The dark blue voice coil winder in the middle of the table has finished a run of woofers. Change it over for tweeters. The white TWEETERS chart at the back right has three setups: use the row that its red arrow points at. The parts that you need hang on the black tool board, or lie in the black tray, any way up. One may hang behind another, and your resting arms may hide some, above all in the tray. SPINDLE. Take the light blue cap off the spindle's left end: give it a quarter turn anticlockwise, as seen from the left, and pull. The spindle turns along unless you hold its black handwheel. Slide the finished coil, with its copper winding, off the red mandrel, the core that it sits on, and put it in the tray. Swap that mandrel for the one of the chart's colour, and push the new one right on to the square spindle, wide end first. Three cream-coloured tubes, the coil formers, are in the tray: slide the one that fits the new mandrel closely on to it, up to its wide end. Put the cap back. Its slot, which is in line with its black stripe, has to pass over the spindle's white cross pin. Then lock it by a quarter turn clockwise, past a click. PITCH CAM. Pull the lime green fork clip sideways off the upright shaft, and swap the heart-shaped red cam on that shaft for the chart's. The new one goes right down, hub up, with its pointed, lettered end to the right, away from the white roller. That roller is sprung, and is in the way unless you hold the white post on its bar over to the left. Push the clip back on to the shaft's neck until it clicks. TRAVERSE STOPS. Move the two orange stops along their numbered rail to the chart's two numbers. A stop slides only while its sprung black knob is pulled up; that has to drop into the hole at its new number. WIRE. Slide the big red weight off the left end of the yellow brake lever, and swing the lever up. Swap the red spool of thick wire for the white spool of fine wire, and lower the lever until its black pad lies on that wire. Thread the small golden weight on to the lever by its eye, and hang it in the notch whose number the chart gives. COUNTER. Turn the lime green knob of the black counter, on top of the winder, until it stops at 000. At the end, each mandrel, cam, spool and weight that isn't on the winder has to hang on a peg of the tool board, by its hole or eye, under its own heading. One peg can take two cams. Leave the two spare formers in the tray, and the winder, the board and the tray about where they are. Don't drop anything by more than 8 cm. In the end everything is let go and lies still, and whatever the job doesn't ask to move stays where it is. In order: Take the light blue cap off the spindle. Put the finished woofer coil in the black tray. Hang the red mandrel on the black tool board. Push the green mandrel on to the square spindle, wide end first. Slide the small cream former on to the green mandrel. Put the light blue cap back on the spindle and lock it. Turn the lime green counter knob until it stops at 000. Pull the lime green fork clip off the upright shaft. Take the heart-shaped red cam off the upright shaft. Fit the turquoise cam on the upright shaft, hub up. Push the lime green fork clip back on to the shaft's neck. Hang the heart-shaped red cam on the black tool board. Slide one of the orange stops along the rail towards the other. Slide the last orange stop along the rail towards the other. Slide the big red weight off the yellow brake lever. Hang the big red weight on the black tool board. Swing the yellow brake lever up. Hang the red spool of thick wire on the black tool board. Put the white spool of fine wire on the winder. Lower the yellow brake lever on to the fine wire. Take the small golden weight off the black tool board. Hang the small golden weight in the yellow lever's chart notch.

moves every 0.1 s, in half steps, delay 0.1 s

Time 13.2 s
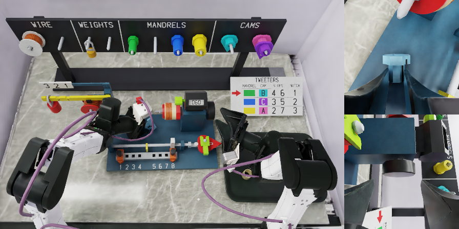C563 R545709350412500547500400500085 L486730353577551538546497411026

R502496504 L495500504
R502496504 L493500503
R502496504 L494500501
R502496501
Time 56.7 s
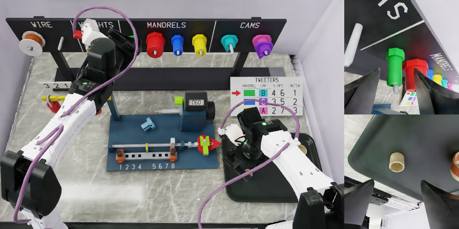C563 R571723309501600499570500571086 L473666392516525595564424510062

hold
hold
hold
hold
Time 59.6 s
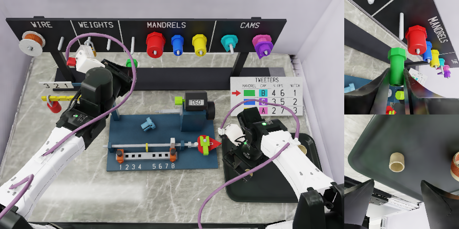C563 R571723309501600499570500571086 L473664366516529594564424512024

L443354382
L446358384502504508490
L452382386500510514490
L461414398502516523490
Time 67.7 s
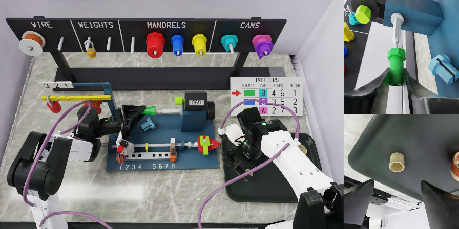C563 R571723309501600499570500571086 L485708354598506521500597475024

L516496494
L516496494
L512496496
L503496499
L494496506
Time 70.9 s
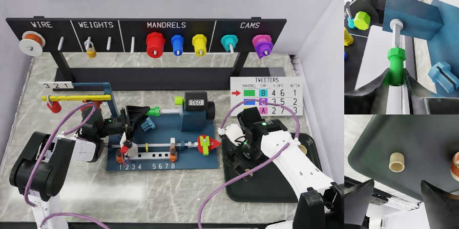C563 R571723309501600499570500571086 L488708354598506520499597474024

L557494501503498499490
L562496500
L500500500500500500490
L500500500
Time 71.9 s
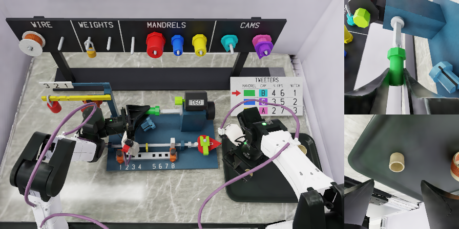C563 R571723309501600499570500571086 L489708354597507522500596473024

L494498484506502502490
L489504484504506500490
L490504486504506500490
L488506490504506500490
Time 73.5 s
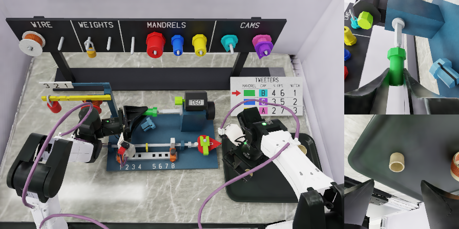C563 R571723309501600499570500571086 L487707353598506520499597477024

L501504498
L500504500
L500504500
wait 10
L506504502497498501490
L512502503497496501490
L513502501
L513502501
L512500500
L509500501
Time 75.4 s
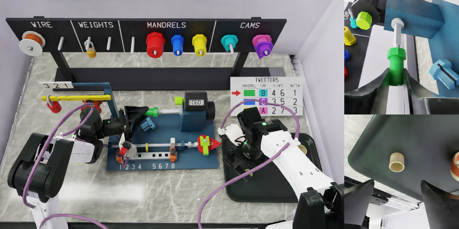C563 R571723309501600499570500571086 L487707353598506521499597477024

L507500500
L507500500
L506498502
L504498500
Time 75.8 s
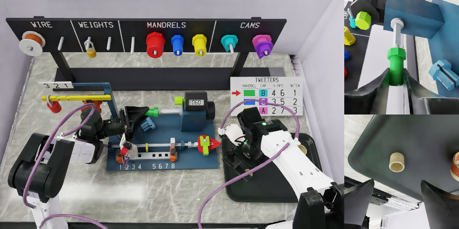C563 R571723309501600499570500571086 L488708353597506522499597477024

hold
hold
hold
hold
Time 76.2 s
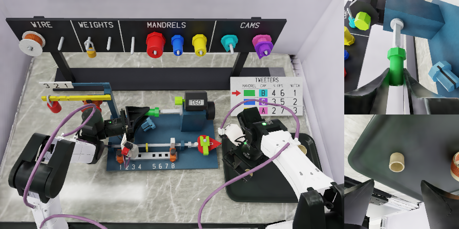C563 R571723309501600499570500571086 L488708353597507522499597476024

L504496500
L506496502
L510494499
L511494498
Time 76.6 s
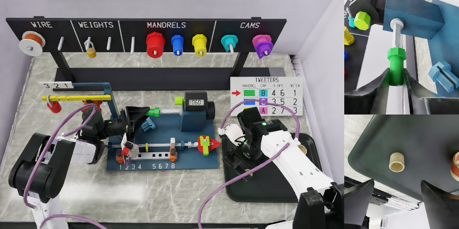C563 R571723309501600499570500571086 L488708353597507522499597475024

L515492495
L519492493
L521492490
L525492490501506498490
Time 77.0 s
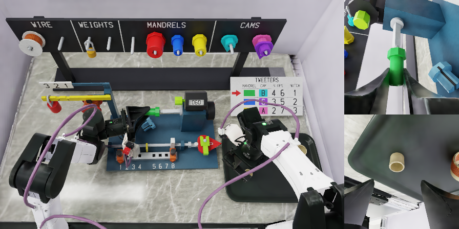C563 R571723309501600499570500571086 L489708354597507524499597475024

L529492492
L532494495498504499490
L534496498
L535496501
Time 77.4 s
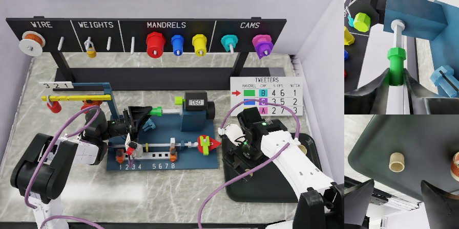C563 R571723309501600499570500571086 L491707354597506525500597476024

L537496502500504500490
L537496502
L536496504
L536496504
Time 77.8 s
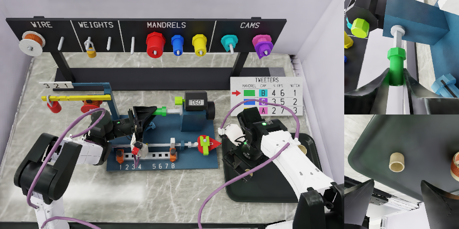C563 R571723309501600499570500571086 L495707354596507526500597475024

L536498504
L540498504
L544498505500502500490
L549498505
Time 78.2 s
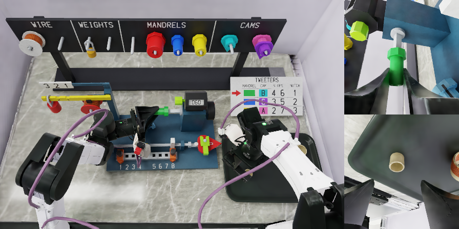C563 R571723309501600499570500571086 L496707354596507526500597475024

L554496504
L553498506
L539498506
L534498506
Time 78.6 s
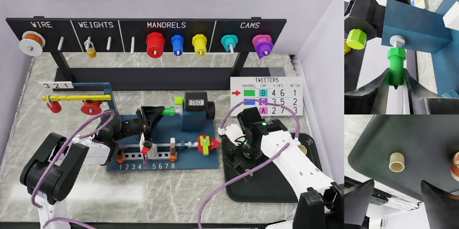C563 R571723309501600499570500571086 L502707354596507526500597475024

L530498505
L530496505
L524496504
L517496504
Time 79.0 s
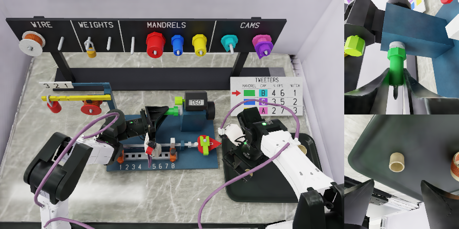C563 R571723309501600499570500571086 L505707354596507526500597475024

L512496503
L511496502
L509496504
L508496503
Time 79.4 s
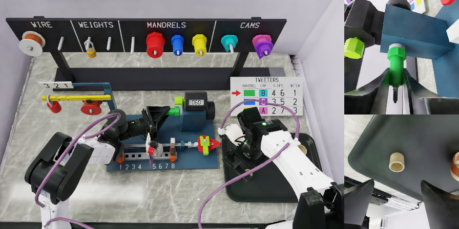C563 R571723309501600499570500571086 L506707354596507526500597474024

L505496503
L503496502
R498518506503500499482 L503496502
R496534514504500500482 L503498502
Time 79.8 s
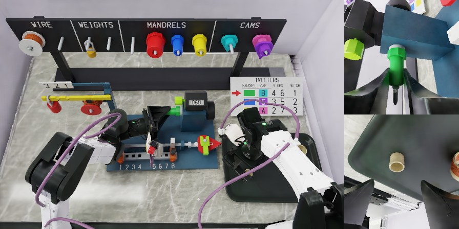C563 R571723309501600500570500571083 L506707354596507526499597474024

R495550511504500500487 L503496502
R497560505 L503496502
R497556501 L503496502
R496550500498500499500 L503496502
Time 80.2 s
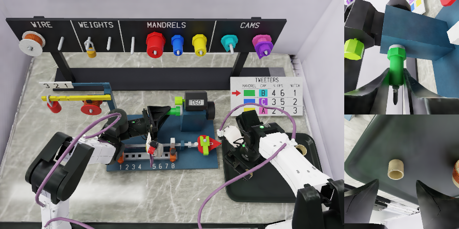C563 R571729309500600501570499571068 L506707354596507526499597474024

R496536500 L503496502
R497530498496500500500 L503496502
R499522494 L503496502
R500516496 L503496502
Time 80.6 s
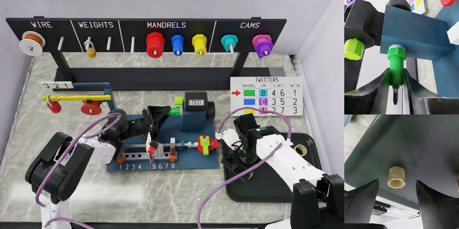C563 R570733309500600501570499571068 L506707354596507526499597474024

R500514496 L503496502
R500512496 L503496502
R500512496 L503496502
R502512494 L503496502
R502512494 L503496502
R500508496 L503496502
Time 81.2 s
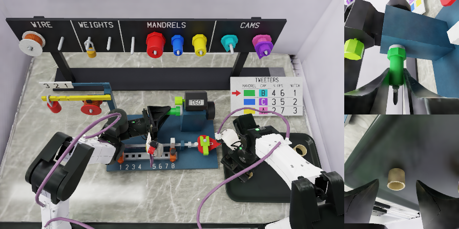C563 R570734309501600499570500571068 L506707354596507526499597474024

L503496502
L503496502
L503496502
L503498502
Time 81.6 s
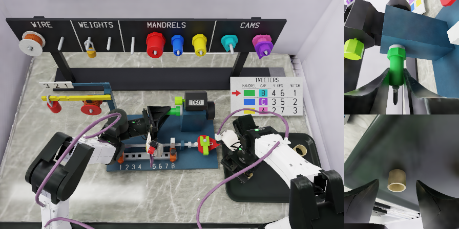C563 R570735309501600499570500571068 L506707354596507526499597474024

R500498500500502500460 L503496502503502499540
R500498500500502500460 L503496502503502499540
R500498500500502500460 L503496502503502499540
R500498500500500500470 L498496503503500499507
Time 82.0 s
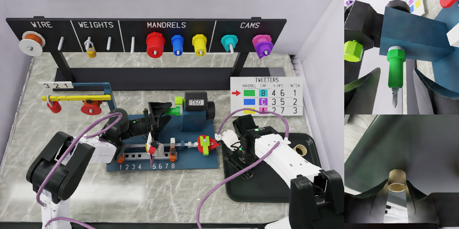C563 R570735309501600499570500571030 L507708354597507524499597474062

R500498500500500500471 L495494504
R500498500500500500472 L495496504
R500500500500500500472 L495496504
L495496504
L495494504
L496494502
R500498496 L491490485
R501498491498500499490 L484484466
R501466491 L477482435494504498500
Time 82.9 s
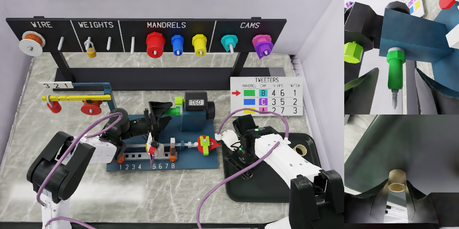C563 R570735309501600499571500571030 L507708353597508523499596474066

R502436494 L474472412488508497500
R493412493500500504490 L472444403462516489500
R484394499503502509490 L471432401432524484500
R442386501504512534490 L472414396408532484500
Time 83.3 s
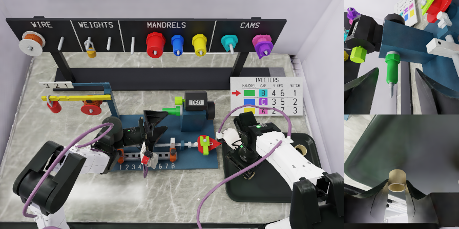C563 R570729309501600497571501571030 L504704342598508519499594466066

R402384501502520559490 L467414388393536485500
R370380506502526578490 L462416378388538492500
R351376513505530589490 L460416370390540498500
R346368522507530593490 L465434392411532502500
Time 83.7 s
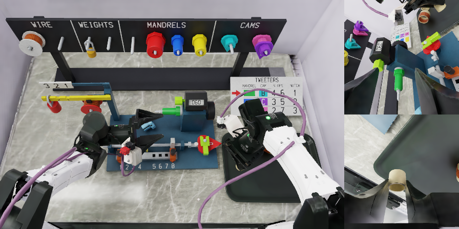C563 R559714312478598502575515564030 L499686329600502502500576434066

R343362529512530596490 L472446418432522502500
R342362531512530596490 L507472459456512502500
R342362534514530597490 L539488492473504501500
R344352535515528598490 L541494503484500502500
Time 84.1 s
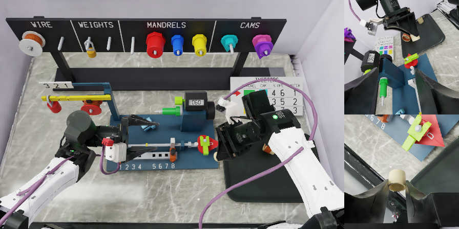C563 R539699315444582511574543552030 L496676319600500491493557418066

R350348534515526598490 L532502502487500501500
R368362524513522587490 L512508503489496502500
R383372519514518578490 L503506507489496502500
R416410512509512556490 L503506507491496503500
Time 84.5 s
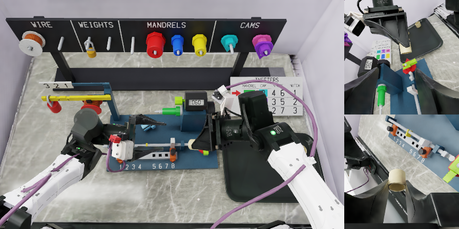C563 R520684318420555524560568543030 L500675318599500488490555417066

R442444505504506538490 L503506507491496503500
R466460504505502525490 L504508505491496503500
R479466503508500517490 L502508504492496502500
R487468501510498514490 L502506501494496501500
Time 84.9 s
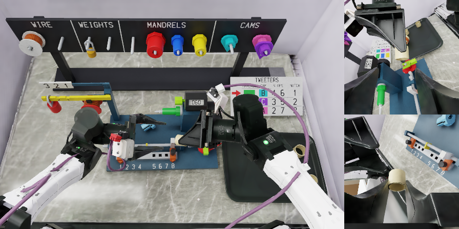C563 R512680319414543528551577537030 L500675319599500489491553416066

R490470501512496510490 L502504501
R491474499513496509490
R492476497513494509490
R492476497512494508490
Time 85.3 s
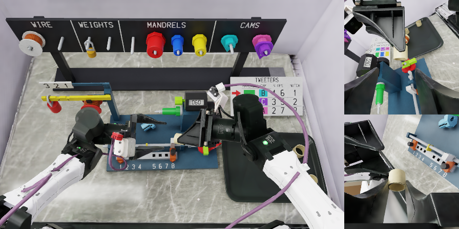C563 R511679320414541529550578537030 L501675319600500491492552415066

R495480497508496505490
R497484498507498504490
R498490499
hold
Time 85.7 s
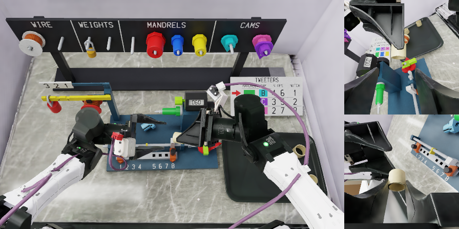C563 R510676320412537529547578541030 L501675319600500491492551415066

hold
R500506500
R500506500
R500506500
R502506501
R502506501
R502506501
R502506501
R502504501
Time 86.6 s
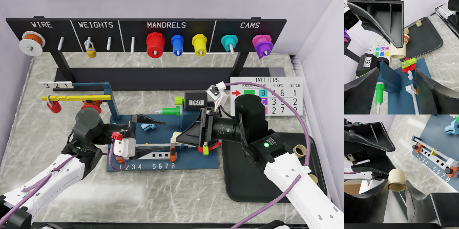C563 R510675319412537529546578542030 L501676319600500491492551415066

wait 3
L509498501
L519498500
L528498501
L532498506
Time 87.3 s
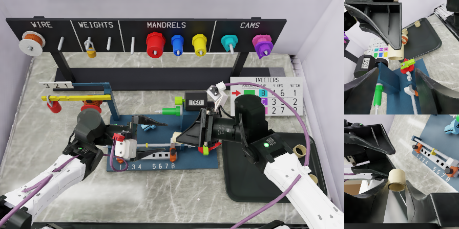C563 R510675319412537529546578542030 L502676318599501489490551415066

L533498512
L535492516
L533486515505496496500
L532480516507496497500
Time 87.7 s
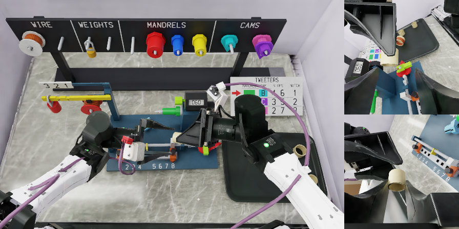C563 R510676319412537529546578542030 L507678316599501488489549414066

L524480518507496497500
L518478516507498497500
L511482516507496497500
L508486517504496498500
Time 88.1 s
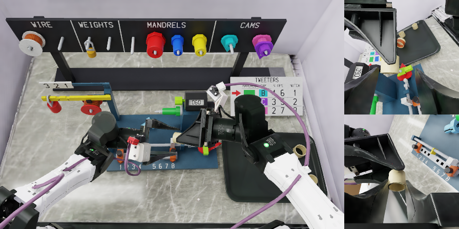C563 R510676319412537529546578541030 L510677316599501488489550414066

L508486517
L506486516
L506486516
L506486513
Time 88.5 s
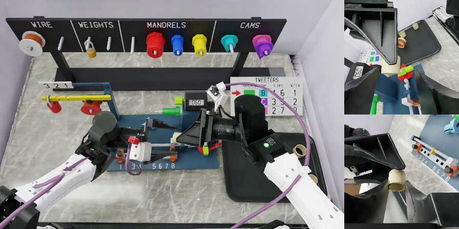C563 R510676319412537529547578541030 L510677316599501488489550414066

L503490509
L502494504
hold
hold
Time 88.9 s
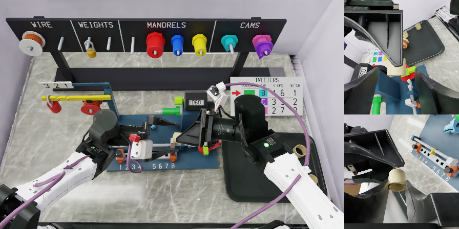C563 R510676319412537529547578541030 L511676318599500490491551415066

hold
L500500500503502499460
L500500500503502499460
L500500500500502500460
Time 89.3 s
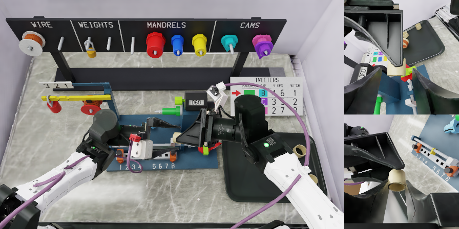C563 R510676319412537529547578541030 L511676318599500490491551415043

L498498499500502500470
L498498499500502500471
L498498499500500500471
hold
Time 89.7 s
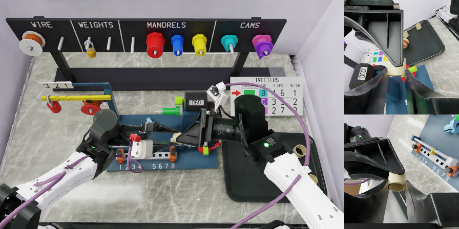C563 R510676319412537529547578541030 L511676318599500490491551415030

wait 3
R500500500500498500528
R500500500500500500528
R498500499500498500526
hold
hold
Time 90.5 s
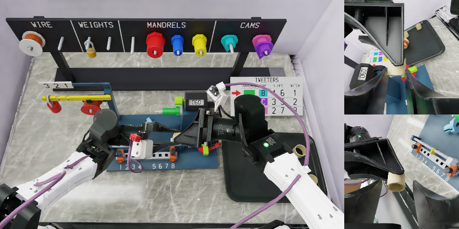C563 R510676319412537529547578541056 L511676318599500490491551415030

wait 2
R499498497
R500498496
R516494489498496499500
R531492485
R544476481503496499500 L498504499
R554456480509496501500 L498508499501500503490
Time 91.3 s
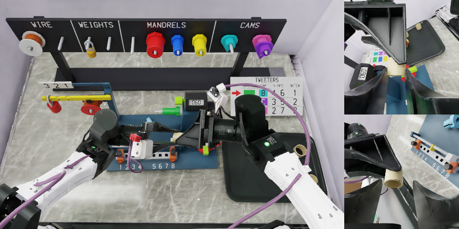C563 R512677319412539527547579539056 L511676318599500490491551415030

R550444478513496501500 L471530515512492510490
R544446476515496503500 L444552528522482517490
R530462479511496502500 L411568550537472524490
R521476483507498500500 L391586565545464529490
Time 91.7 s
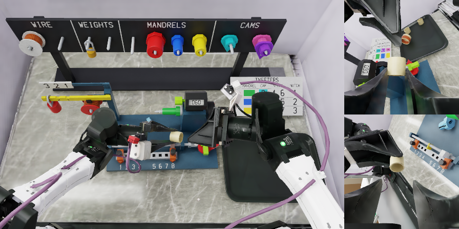C563 R520672318412538529547578541056 L507678320600504494492557418030

R512482489506498502500 L386598576549460531490
R508482491508498503500 L389604583550460533490
R505482492508498503500 L399604587550462533490
R503482492509498501500 L408594591553462529490
